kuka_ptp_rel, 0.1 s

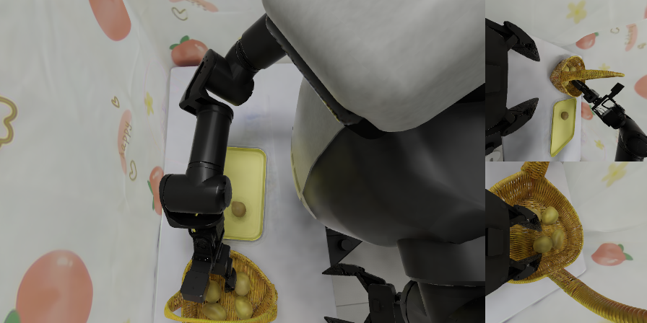R joints -45 -5 78 -92 -52 57 -8, 296 230 46, 9 58 -81, 96 -27 -8, 62. L joints 96 19 2 -120 9 -35 5, 27 263 115, 80 -12 -58, -14 -99 1, 92. Camera 207 134 808, -3 -32 -95, -99 10 0

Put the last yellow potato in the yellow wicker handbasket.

R: PTP_REL {A1 2.16, A2 -2.22, A3 -3.01, A4 -5.48, A5 -3.46, A6 3.40, A7 -5.30}
R: GRIP(63.6)
